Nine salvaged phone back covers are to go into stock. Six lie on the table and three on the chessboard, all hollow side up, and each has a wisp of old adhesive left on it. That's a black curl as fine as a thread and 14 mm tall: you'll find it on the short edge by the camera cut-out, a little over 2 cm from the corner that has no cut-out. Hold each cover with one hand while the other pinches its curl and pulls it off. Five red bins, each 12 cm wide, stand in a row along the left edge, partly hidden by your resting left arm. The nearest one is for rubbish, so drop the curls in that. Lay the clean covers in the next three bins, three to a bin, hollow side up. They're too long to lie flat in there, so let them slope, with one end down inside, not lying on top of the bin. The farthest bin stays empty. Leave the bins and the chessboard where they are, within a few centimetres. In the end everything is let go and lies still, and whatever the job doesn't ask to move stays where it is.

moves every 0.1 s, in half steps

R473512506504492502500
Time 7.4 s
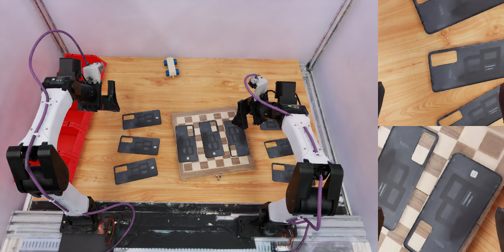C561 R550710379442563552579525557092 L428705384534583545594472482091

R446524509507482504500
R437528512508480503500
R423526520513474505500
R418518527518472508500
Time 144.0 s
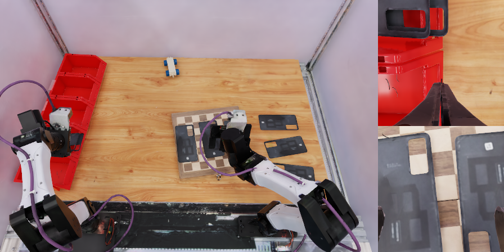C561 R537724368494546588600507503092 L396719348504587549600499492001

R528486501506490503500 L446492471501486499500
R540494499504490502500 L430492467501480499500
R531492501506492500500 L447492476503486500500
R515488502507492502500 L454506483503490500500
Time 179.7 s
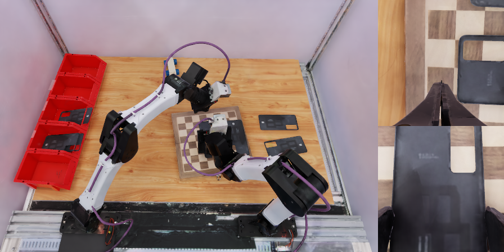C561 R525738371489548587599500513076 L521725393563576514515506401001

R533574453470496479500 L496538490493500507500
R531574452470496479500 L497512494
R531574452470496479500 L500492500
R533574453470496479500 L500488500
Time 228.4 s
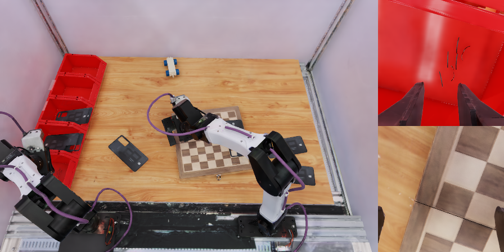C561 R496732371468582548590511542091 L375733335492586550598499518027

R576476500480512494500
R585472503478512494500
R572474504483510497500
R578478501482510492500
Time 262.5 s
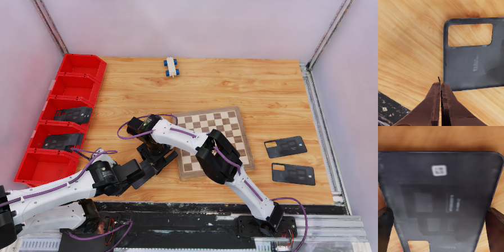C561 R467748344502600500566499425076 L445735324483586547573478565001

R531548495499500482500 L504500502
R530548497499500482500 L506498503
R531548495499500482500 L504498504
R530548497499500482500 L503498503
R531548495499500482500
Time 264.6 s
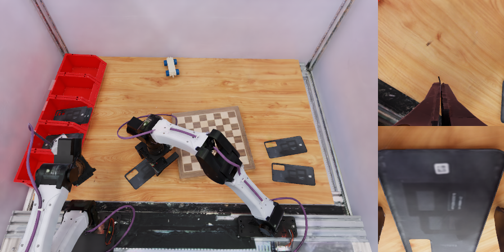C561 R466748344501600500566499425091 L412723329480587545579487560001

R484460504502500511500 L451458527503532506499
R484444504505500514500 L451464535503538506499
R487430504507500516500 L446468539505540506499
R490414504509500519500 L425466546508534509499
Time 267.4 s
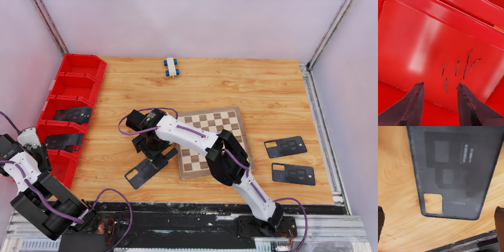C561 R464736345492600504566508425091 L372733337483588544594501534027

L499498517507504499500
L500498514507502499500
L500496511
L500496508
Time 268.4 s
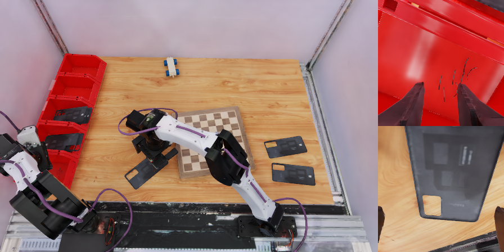C561 R465736344492600503568508427091 L372733339485587547594499533027

R563472515501464499500 L526432495500508500500
R574462518501460499500 L538410497504514502500
R576446522504462502500 L554406496504520502500
R576440520506456503500 L580430491504530499500
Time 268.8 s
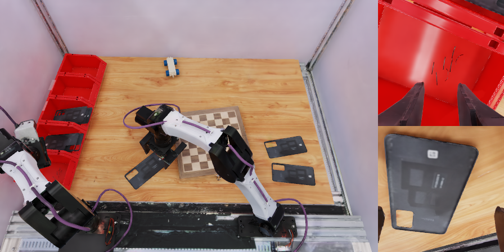C561 R474736347496600501579504439091 L376722339485585551596500529027

R580446515506452503500 L597456486503538494500
R570456511506458503500 L590476485500536494500
R577466513504456502500 L594490483502538496540
R580470515504454502500 L598504482502542496540
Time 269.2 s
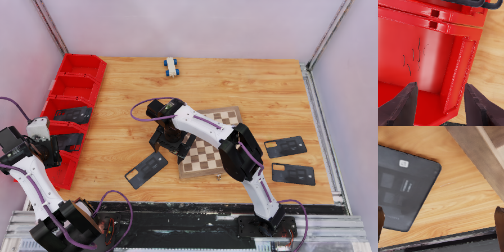C561 R485734348497600500589502455091 L388717339494583556599499512051

R569470515506458503500 L587510482500536494540
R573470519506458503500 L588512480503538494527
R576470520507454504500 L590514482503540494522
R566470515507460504500 L580518483502536496511
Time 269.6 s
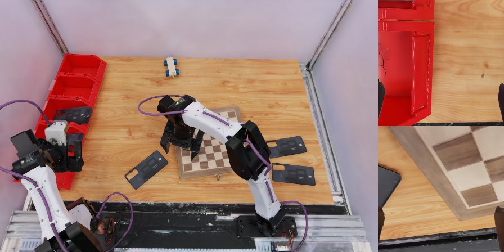C561 R496733350499600498596500473091 L400718337505581559600498493091

R572472518507458504500 L585518483503538497500
R573472519507454504500 L584522484503538497500
R565474516507458504500 L576524484503534497500
R570474519508456503500 L576524484504534496500
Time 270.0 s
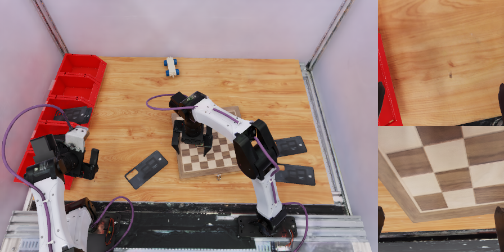C561 R506733351500600496600499491091 L412721335518579558596499472091

R576474520508454503500 L575524487506532497500
R566476518508460503500 L568522491504528496500
R571476521508458503500 L571520494506528497500
R576478522511454503500 L565520497508526500500
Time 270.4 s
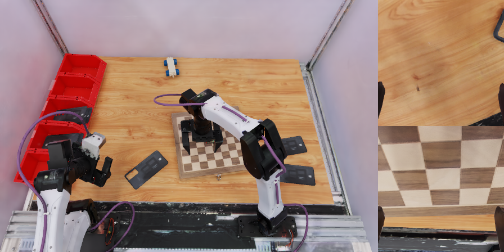C561 R516732353501600495599500510091 L425724333531577556588498453091

R567480519510460502500 L554520499507522502500
R573478522511458503500 L558522498510522502500
R576478525513454502500 L558520503510520502500
R570482522511458500500 L554518505510520502500
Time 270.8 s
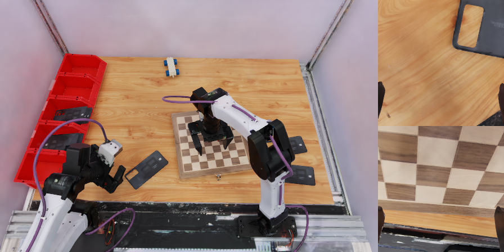C561 R526732354501600494596501529091 L436729330543575550577499436091

R571482524513460499500 L555526509507518504500
R570482525513458499500 L553532513504514507500
R571484521513458499500 L560542512501516510500
R584482525513454499500 L555552512494510514500
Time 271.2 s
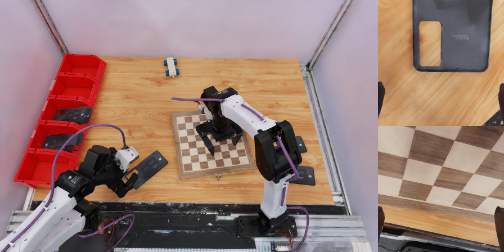C561 R536732355502600494589501545091 L446735328548578541566499425091

R594482527514450498500 L543554520494502517500
R573482525513458499500 L526536525498494513500
R577484524514454498500 L518528525501492510500
R581484525514450498500 L512518524501490507500
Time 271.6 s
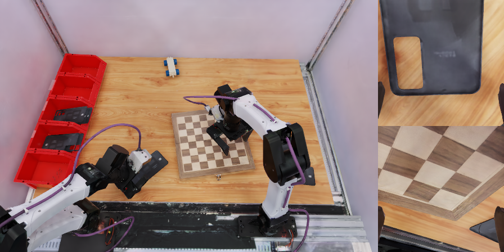C561 R547731357503600496579500562091 L450743329542584533564498423091

R569486521511458498500 L509508522504492504500
R580482524513458496500 L504506516503494506500
R583484527513452496500 L502494517507494502500
R569486521511460498500 L504488519508496500500
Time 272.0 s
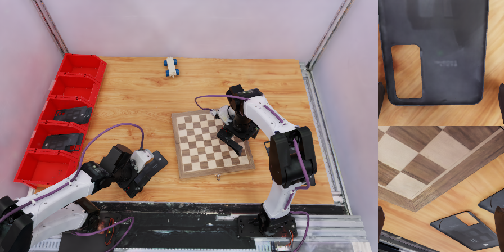C561 R557731358504600497565500576091 L451745329540586532565498424091

R577484521513456496500 L502488514508496500500
R583484524513452496500 L502490514508496500500
R570486519513458496500 L502490511506496500500
R579484520511456495500 L502490511506498500500
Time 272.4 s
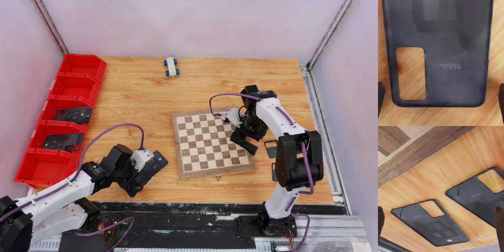C561 R568731359504600499551499586091 L451745330539586534566500425091

R583486521511452495500 L503492509
R569488518511458495500 L504492507
R579488520511456495500 L504492504
R583488521511450495500 L504494504
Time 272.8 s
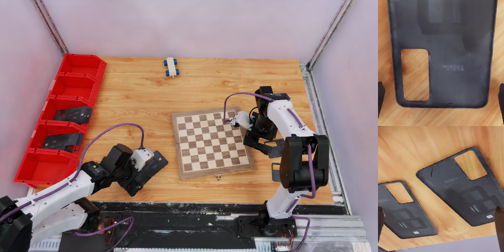C561 R578731361505600501534498594091 L451744331539585535566501425091

R567488519511458495500 L501496501
R574496518511454495500
R576502520513448493500
R574518518510444493500
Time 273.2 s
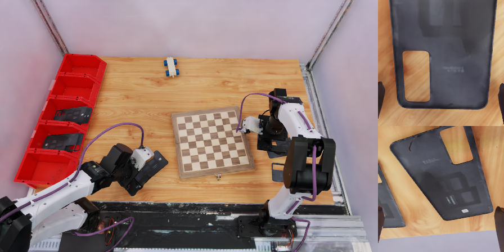C561 R589733361505600502515497599091 L451744331539585536566501425091

R570526519511448495500
R550528522511452495500
R532518522513464496500
R520518522510472499500
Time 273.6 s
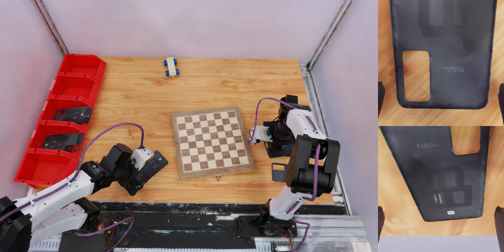C561 R596738362506600504495496600091 L451744331539585536566501425091

R518518519507480502500
R516522515504484504500
R514526509501488504500
R511528506500488506500
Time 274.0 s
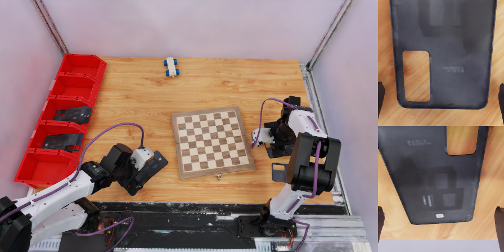C561 R598741363506600505487495599091 L451744331539585536566501425091

R507524504500490506500
R507522504498494507500
R503522503497496508500
R503520503497498508500
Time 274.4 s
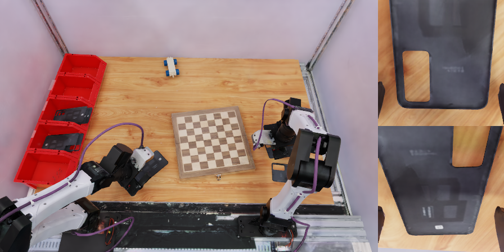C561 R599744363503600502484498599091 L451744331539585536566501425091

R503510506500498506500
R504502507
R504496510
R504494510
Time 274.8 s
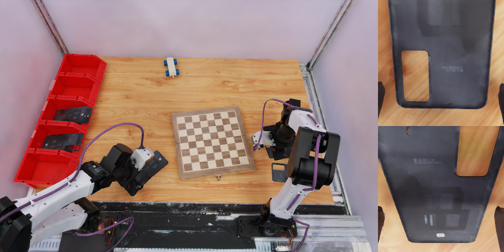C561 R598746363502600501483499599091 L451744331539585535566501425091

R504494510
R504496510
R504494510
R504494510
R503494509
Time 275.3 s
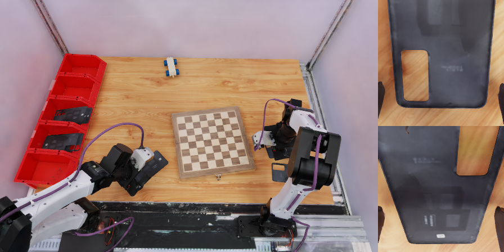C561 R599746363501600501484499599091 L451744331539585535566501425091

R503494509
R503494509
R501494507
R501496504
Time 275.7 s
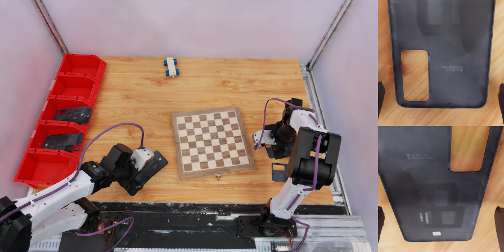C561 R599745364501600503484497599091 L451744331539585535566501425091

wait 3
R504506499497502500500 L500502500
R508514500496504501500 L501504501499500501500
R508518500493504501500 L501506501497498503500
R506522497491502503500 L500508503
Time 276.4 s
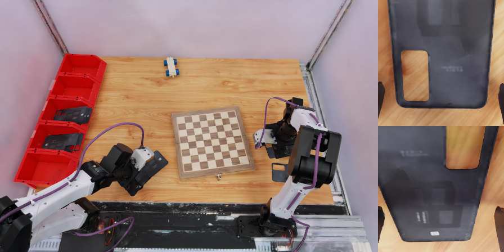C561 R600746365501600502484498599091 L451744331539585535566500425091

R499522493491502503500 L500510503496498504500
R496518490493500504500 L499510501496498504500
R496518490493500504500 L500508503
R495520489493500504500 L501508504497498503500
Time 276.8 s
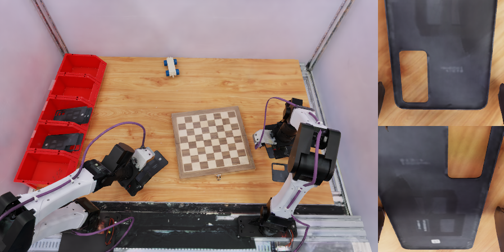C561 R600748364500600500485500599091 L451745331537587533566500425091

R493520487493500504500 L500508503496498504500
R493518487493500504500 L501510504
R493518487493500504500 L499512501496498504500
R493518487493500504500 L494514497494498505500
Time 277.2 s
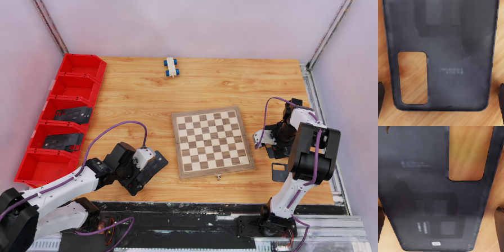C561 R600748364500600500485500599091 L451746331536588531566499425091

R493518487493500504500 L493516496493498507500
R493518487493500504500 L492518491491498508500
R495518489493500504500 L488520487491498508500
R495516489493500504500 L484522485491498508500
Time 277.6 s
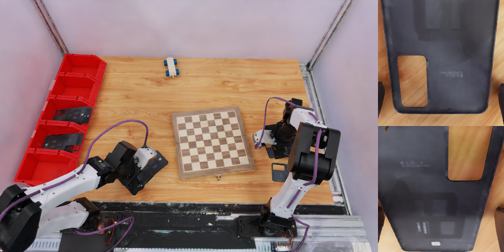C561 R600748364500600500485500599091 L451746331535589530566499425091

R493516487493500504471 L482522484491498508471
R493516487493500504471 L484522485491498508471
R493516484493500504479 L485522484491498508478
R492514483493500504488 L484522482491498508487
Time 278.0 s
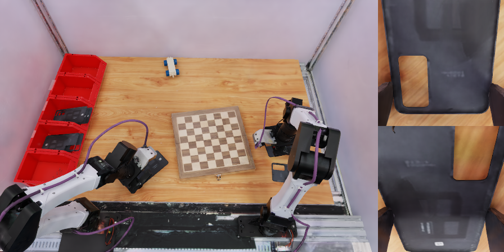C561 R600748365500600500485500599076 L451746331535589530566499425076

R492514483493500504488 L484522482491498508487
R492514483493500504488 L484522482491498508487
R493500484496500501490 L486508485497498503490
R495484486500500500490 L488494487504500499490
R498452489506498497490 L493468493515500489490
R500422492513498493490 L499442499526500481490
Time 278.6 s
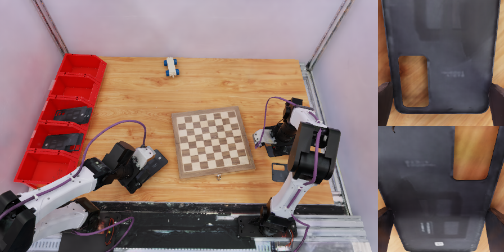C561 R600748365499600500484500599076 L452742331539586534566500425076

R500424492513498493490 L496458498519500485490
R502436496511498495490 L493486493509500495490
R503462494504498496490 L489516488
R502478493 L489526485493500507490
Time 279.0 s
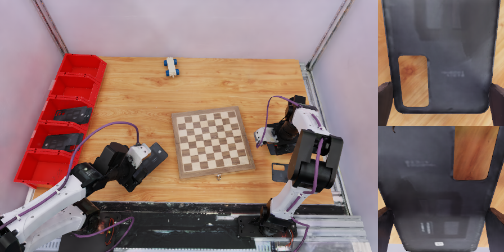C561 R600741364501600504484496599076 L452736332544580541566502425076

R502480496 L490520490496500504490
R503480497 L490516493
R504480502 L493512496
R506480503504500496490 L499506499
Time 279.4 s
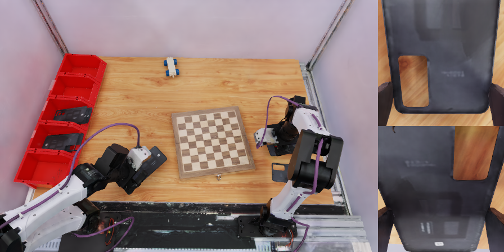C561 R599741363500600503483497599076 L451739331543582539566501425076

R505482506507500496490
R504488504
R504496502 L503498503
R504502499 L503496503
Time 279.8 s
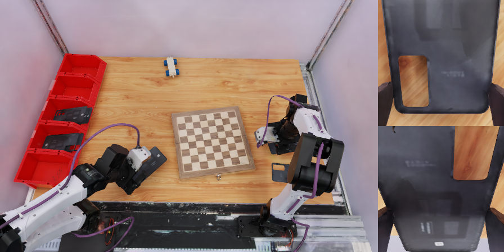C561 R599738364501600506483494598076 L451739330543582539566502425076

R504506499 L503496503
R501506499 L503498503
R500506497
R500506497
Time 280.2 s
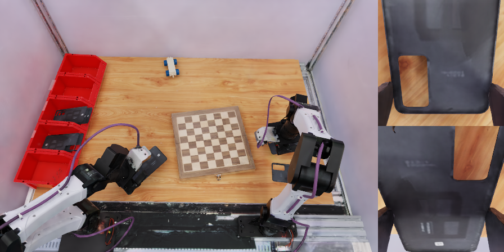C561 R600738364502600506483494598076 L451739331543581540566502425076

R499506496
R499506496
R499506496
R499506496
R499506496
R499506496
R499506496
R500504497
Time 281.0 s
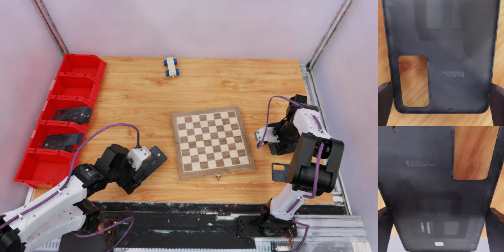C561 R600738364502600506483495598076 L451738331543581540566502425076

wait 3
R482488498499508501490 L494490508499492499490
R465474495497514503490 L488478517496484496490
R439462491497522503490 L484462526495474494490
R420450490498528504490 L483446532493470490490
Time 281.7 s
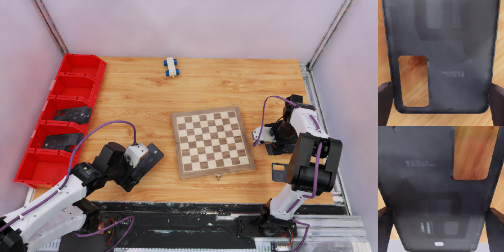C561 R595738362501600503488497599076 L449737333540581542571501430076

R411436490503534503490 L487434536493468487490
R439442497504530502490 L494450522493476490490
R439450494504532502490 L492456518490476490490
R431462491503534503490 L490456515489474488490
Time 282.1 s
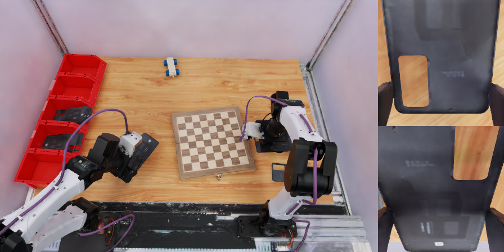C561 R585733361501600502499498600076 L447731338537580547580498440076

R413466489501536504490 L486444524488468487490
R429466495504528504490 L492450521492474488490
R432466495506532503490 L494452520492476488490
R428470493507536504490 L489456518491474487490
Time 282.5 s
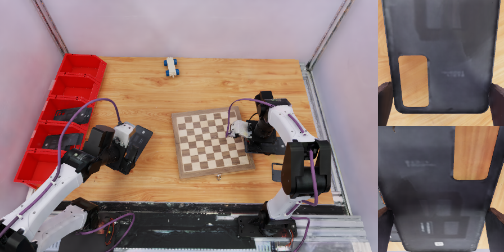C561 R574733358500600500511500599076 L444725342534580549587493451076

R408470493507538504490 L484448526489468485490
R425470499507528504490 L489454521493474487490
R427470498507532504490 L491458522493476487490
R425474496505534506490 L488462522491474487490
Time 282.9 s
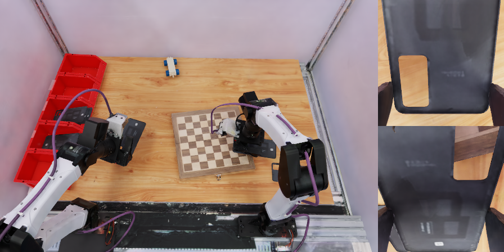C561 R563732357500600501522499597076 L442720346531580552592488463076

R408476493504536507490 L482454533491468487490
R425478496504528507490 L489460527493474487490
R424482495503532506490 L491462525493474487490
R420488493500534506490 L486466526493472487490
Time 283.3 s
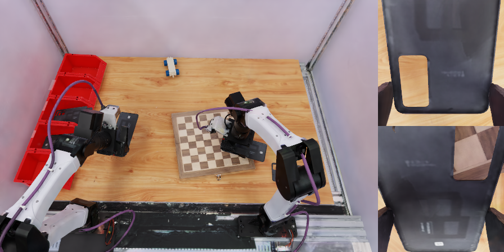C561 R553730355499600503534498594076 L439717351526580553596484477076

R401490491498536507490 L480462538492468486490
R418490494500528506490 L488466531496474487490
R421488492501532507490 L486470532496474487490
R418486492500534508490 L485472533495472486490
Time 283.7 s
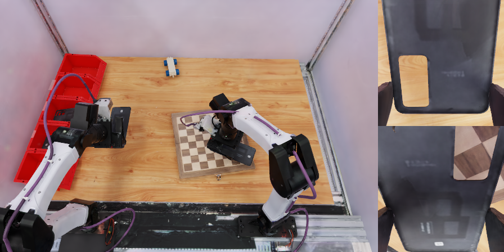C561 R542731353499600502545498589076 L436714356522581554597480490076

R400486490500536508490 L476468547495466486490
R417488493500528508490 L483472538496474487490
R417490490500530508490 L486474538496474487490
R415490489500532508490 L483474540496472487490
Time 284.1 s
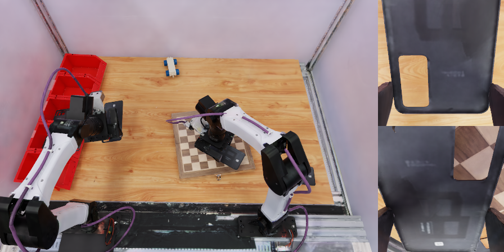C561 R532731351498600502555499583076 L432713362518582555597476504076

R396486488500534508490 L477472552496466487490
R414488490500526508490 L482476539498474489490
R415490489497530508490 L482476539498472489490
R416488486497534508490 L477474543498470489490
